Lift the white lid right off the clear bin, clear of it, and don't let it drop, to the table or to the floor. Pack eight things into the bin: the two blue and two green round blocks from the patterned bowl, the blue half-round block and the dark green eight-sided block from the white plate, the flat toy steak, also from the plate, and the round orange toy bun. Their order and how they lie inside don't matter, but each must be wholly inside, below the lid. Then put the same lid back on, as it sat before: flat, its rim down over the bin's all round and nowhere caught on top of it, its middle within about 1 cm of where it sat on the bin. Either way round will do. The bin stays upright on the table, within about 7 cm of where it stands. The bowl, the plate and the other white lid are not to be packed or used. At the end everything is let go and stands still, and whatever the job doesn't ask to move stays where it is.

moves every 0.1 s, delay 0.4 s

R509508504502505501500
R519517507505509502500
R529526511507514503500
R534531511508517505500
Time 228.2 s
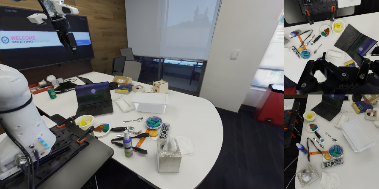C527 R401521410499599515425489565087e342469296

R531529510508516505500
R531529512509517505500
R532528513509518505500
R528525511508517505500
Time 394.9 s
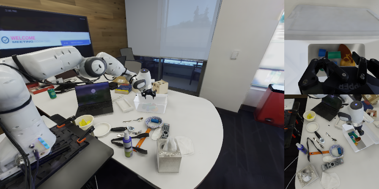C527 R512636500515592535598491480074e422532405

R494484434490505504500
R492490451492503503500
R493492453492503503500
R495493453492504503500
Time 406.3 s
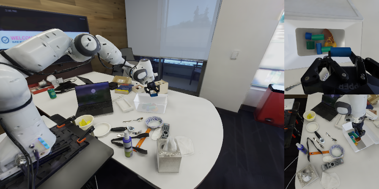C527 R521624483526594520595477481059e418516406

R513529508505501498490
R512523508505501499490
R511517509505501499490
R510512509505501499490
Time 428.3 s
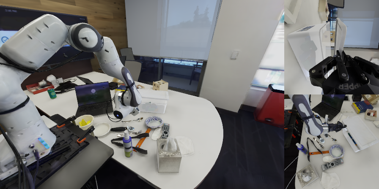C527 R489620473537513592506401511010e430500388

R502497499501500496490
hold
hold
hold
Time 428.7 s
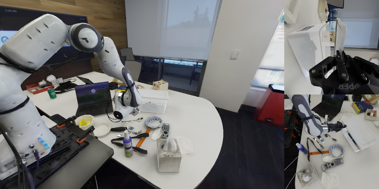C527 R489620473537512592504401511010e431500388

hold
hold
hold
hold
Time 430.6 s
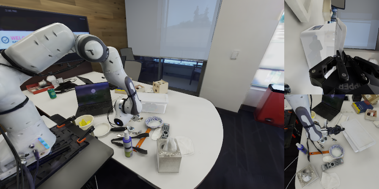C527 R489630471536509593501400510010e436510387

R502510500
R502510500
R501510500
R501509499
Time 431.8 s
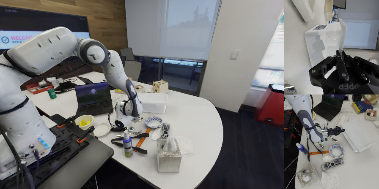C527 R489634471536510593501400510011e436514387

R500499499500500500539
R500499499500500500539
R500498499500500500538
R500495501501500499530
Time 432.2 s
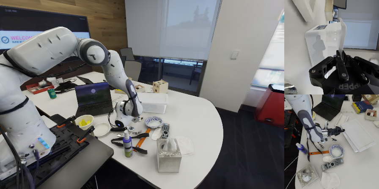C527 R489634471536510593502401510011e436514387

R500494501502499499521
R500494501502499499513
R500494502
R500494501
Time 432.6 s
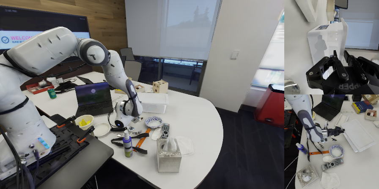C527 R489636471536512593503401512037e436514387

R500495501
R500496500
R500498500
hold
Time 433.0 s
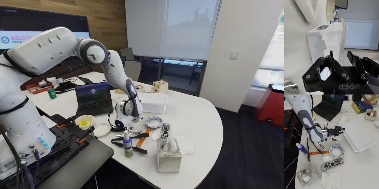C527 R489635471536511593502401511049e436514387

hold
hold
R495499491
R492498481
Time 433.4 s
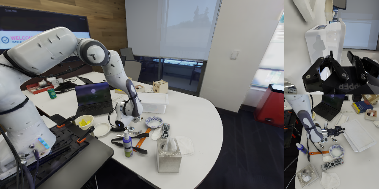C527 R489634471535510593502400510049e436513387

R488494472
R487491466499501501500
R488473469495502502500
R490457474491502504500
R489437477488501505500
R487425478485501507500
R483424476484501507500
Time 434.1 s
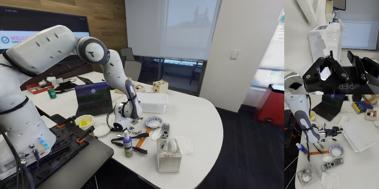C527 R487634464535510593503401510049e436510385

R478429474484501507500
R473440473481500508500
R471449473478499508500
R470453473476499509500
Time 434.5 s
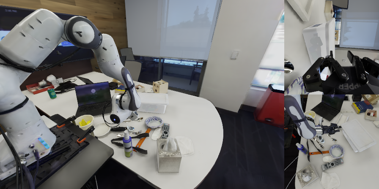C527 R486619459535521591507402519049e431493381

R471453473476499509500
R470453472476499508500
R469453471476499508500
R469453470476498508500
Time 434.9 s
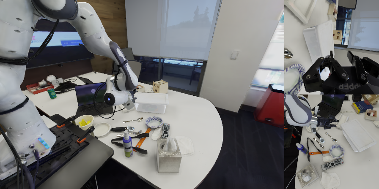C527 R481601450532543584516410540049e413469372

R470455472477498508500
R477465479483500505500
R484478488490501502500
R490491493495501500500
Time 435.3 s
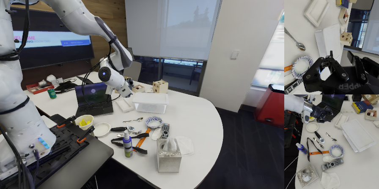C527 R475590443526563573522423559049e399458366

R494499496
R498502498
hold
hold
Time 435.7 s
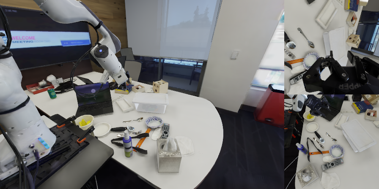C527 R468579437521576562526435571049e388452359

R500499502
R500499503
R501499502
R502499501
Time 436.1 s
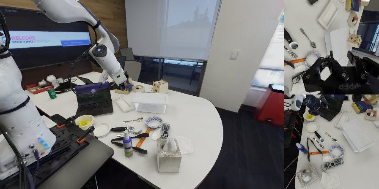C527 R468580436521577561526436572049e387452358

R502499501
R502499501
R502499501
R502499501
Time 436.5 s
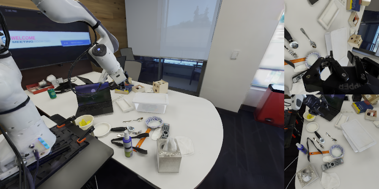C527 R467580436521577560525436573049e386452358

hold
hold
hold
hold
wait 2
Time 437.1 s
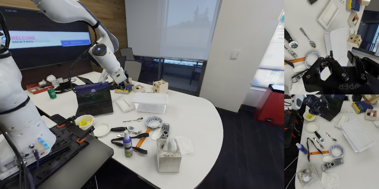C527 R468579437521577560525436572049e386452358

hold
hold
hold
hold
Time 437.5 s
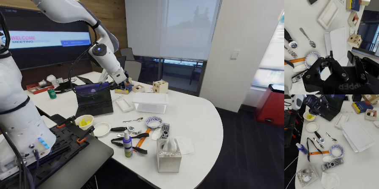C527 R468579437522577560525436572049e386452358

hold
hold
hold
hold
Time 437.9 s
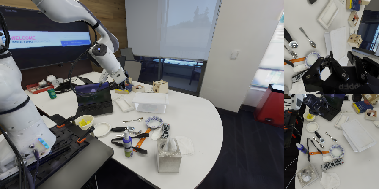C527 R468579437522577560525436572049e386452358

done
